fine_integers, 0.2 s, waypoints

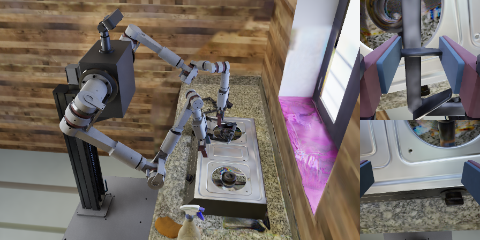R 481 -184 242, 25 9 -96, -12 -98 -13, 78. L 542 92 222, -1 0 -100, -26 -97 0, 36. Camera 479 -1310 1176, -9 82 -56, 99 11 0
48110,-18357,24185,-30015,2043,-3767,7820,54181,9190,22171,31126,-4085,-227,3631

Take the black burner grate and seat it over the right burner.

48764,-9133,25608,-30789,3294,-4416,7820,54170,8935,22168,31075,-4066,-175,0
